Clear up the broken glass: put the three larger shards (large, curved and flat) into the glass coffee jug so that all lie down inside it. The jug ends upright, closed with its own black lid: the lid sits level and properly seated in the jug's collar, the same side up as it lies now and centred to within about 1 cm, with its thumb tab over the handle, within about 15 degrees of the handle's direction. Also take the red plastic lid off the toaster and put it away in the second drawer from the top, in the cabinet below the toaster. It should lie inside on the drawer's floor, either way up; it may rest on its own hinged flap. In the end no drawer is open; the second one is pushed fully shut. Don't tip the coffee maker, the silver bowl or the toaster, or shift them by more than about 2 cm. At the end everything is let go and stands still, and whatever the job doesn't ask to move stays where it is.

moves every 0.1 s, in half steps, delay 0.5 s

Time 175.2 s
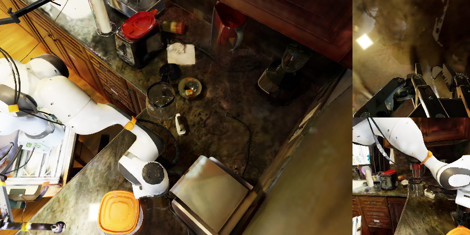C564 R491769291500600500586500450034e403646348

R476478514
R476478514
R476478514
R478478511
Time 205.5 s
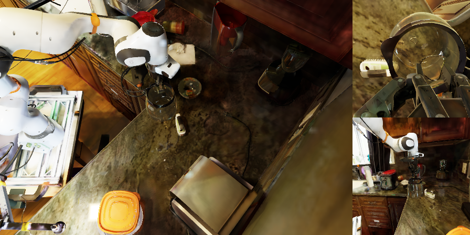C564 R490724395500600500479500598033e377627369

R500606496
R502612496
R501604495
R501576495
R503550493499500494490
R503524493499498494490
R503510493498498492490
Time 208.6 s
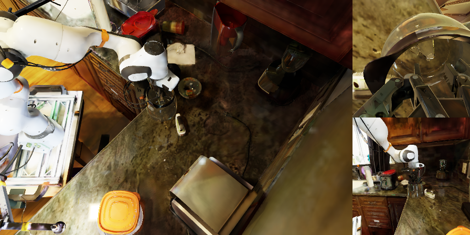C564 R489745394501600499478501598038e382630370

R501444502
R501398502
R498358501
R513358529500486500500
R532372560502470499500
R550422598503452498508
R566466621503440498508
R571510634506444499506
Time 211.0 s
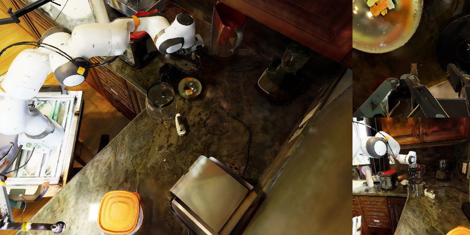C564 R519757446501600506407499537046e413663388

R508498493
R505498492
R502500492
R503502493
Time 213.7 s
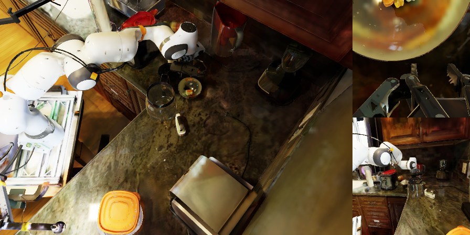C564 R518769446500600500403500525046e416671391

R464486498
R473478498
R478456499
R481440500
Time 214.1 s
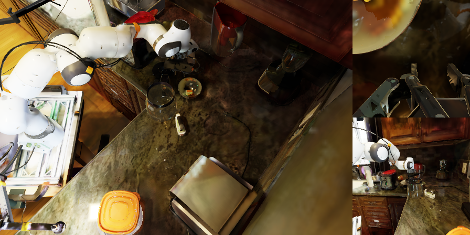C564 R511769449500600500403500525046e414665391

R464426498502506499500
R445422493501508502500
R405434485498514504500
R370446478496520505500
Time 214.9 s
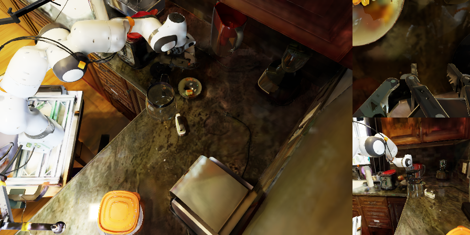C564 R507758449502600499404502526046e408656390

R394500456499530498500
R418502465501524497500
R444500477503516498500
R462498488503512498500
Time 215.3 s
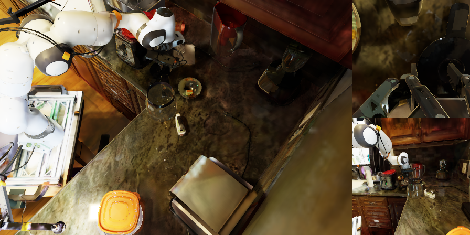C564 R489755445497600494408500538046e399645387

R474496495505510497500
R479496501505508497500
R480496502505508497500
R480496502505506497500
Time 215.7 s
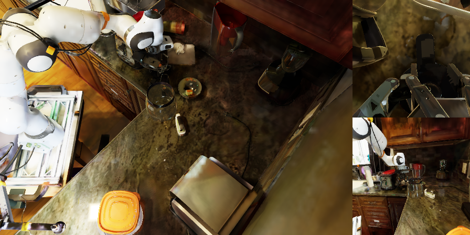C564 R478755440496599491412501547046e393639385

R481496500503504498500
R485498498
R489500497
R495502499
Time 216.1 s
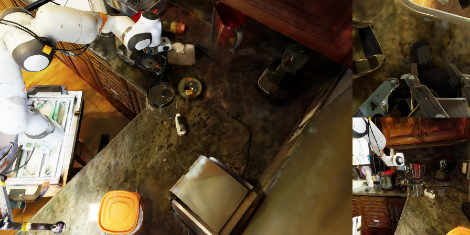C564 R477755439496600491413501549046e391637384

hold
R504502502
R504502502
R505502504
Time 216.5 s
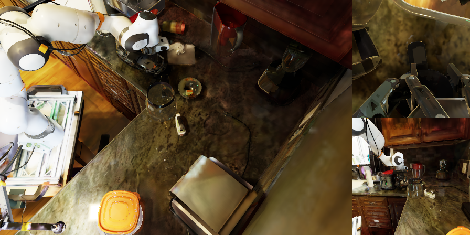C564 R475755439497600493414501551046e389636383

R505502504
R505502504
R504502502
R505502501
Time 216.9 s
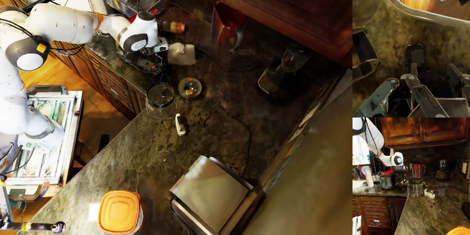C564 R474755439497600493414501551046e388635383

R505502501
R505502501
R504502502
R504502502
R504504502
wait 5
R498498497
R507504489500490500500
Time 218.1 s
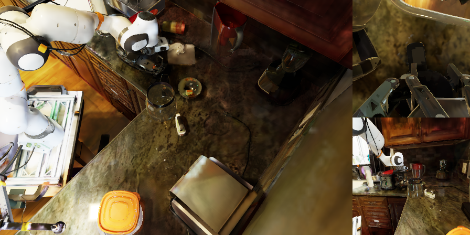C564 R475755439497600493414501551046e389636383

R515510479500478500500
R522522475500474500500
R526530473500474500500
R524538481502482499500
R519542489501488497500
R513538495501494497500
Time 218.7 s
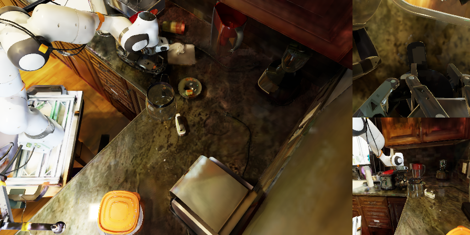C564 R475755439497600493412501548046e390636383

R508534498
R508526498
R508520498
R507514496
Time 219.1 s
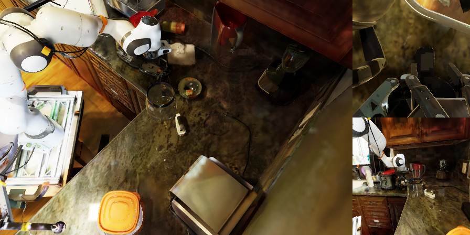C564 R477760436496600493408499539046e392638383

R507512496
R507508496
R507506496
R507504496
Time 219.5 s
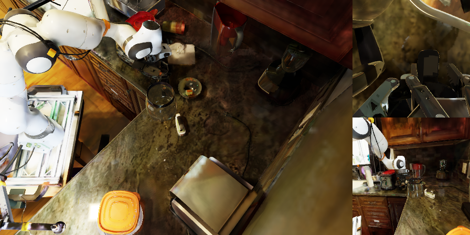C564 R477764436495600493408498539046e394639384

R507502496
R504502495
R501502495
R500502496
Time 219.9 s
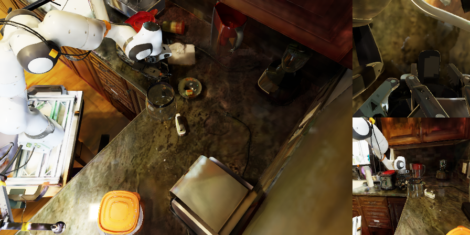C564 R477765436495600493408498539046e394640384

R498502497
R496500498
hold
hold
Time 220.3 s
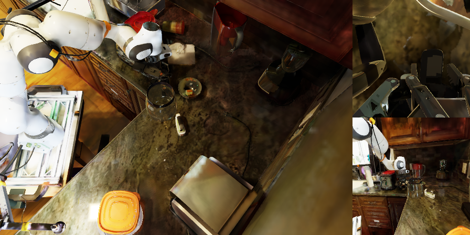C564 R479765436497600493407500538046e394640384

hold
hold
hold
hold
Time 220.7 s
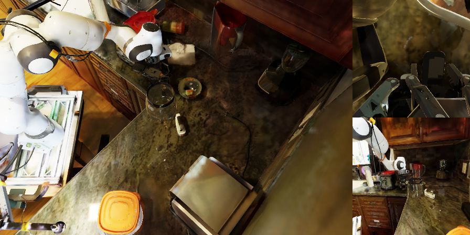C564 R479766436497600493407500538046e394640384

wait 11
R500502500500500500460
R500500500500500500460
R500500500500500500460
R500500500500500500466
R500500500500500500469
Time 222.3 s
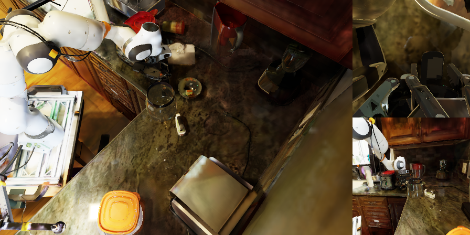C564 R478765436497600493407500538046e394639384

R500500500500500500469
R500500500500500500469
hold
hold
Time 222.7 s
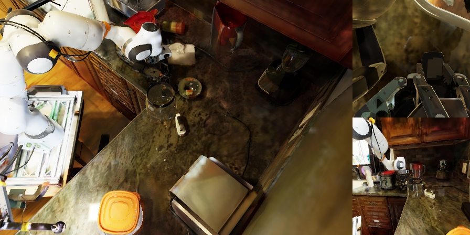C564 R478765436497600493407500538031e394639384

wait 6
R500472500
R497444499
R492400498
R485364498
R481350500499520503490
R480352505503540501490
R481364511504564500490
R481378516504578500490
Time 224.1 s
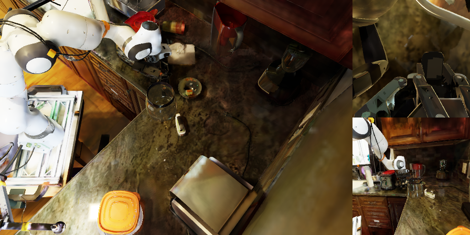C564 R479761436499600493407501538031e391637383

R481392511504586500490
R484402505504588500490
R487422489505590501490
R491436477508592502490
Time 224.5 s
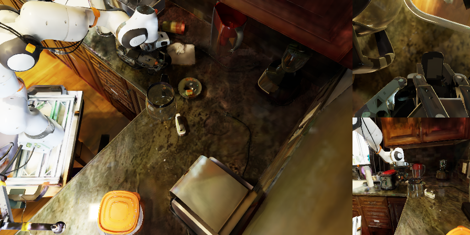C564 R477739435501600493415504552031e383632380

R493454465508592502490
R492466456507592503490
R490480445507590503490
R486488438508590505490
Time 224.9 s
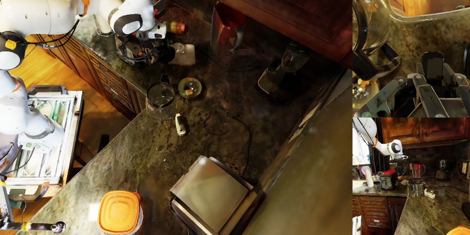C564 R475724434502600494445506583031e376628377

R487492431509592504490
R487492428508592502490
R490492429510592501490
R492494432509592499490
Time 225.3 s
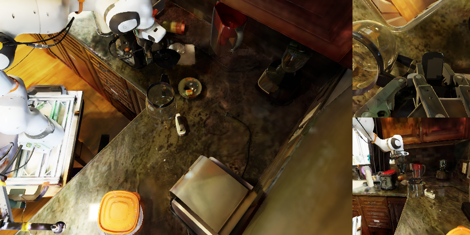C564 R476718428502600496489504599031e372626375

R494498448509590499490
R495502461512590500490
R497504479512590500490
R498506489513592502490
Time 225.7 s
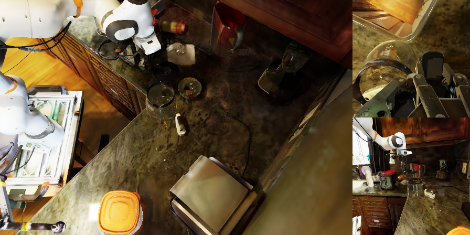C564 R476717416500600497536503593031e368624372

R499504498511592503490
R500504500512592504490
R503504501514590503490
R503504501513592502490
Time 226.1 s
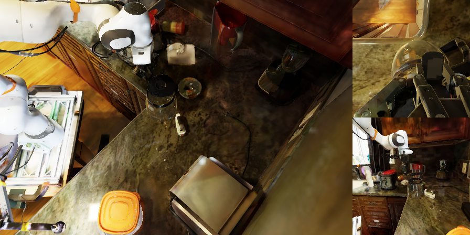C564 R476717407501600498574501567031e365623369

R503504501511580503490
R501504502511568503490
R501502506510548501490
R501500506510534501490
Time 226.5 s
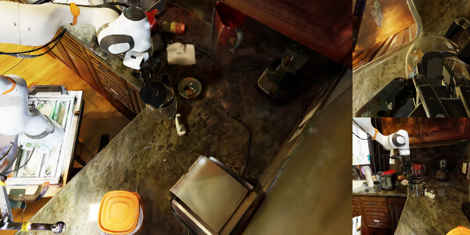C564 R476718405500600501597500526031e364623369

R501498509508520502490
R500496512508512502490
R500496512507506500490
R500496512507504500490
